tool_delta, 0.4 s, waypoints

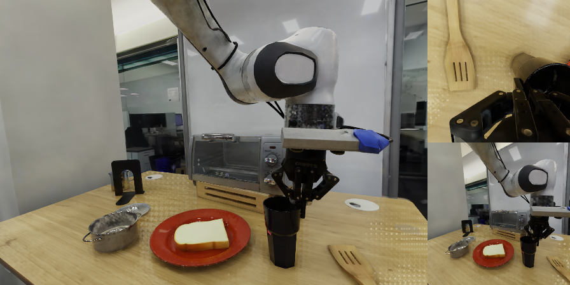R 166 211 417, -9 100 1, -98 -9 18, 5. Camera 326, -1 14 99, 100 6 0

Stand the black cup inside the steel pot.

R500546453500499509495
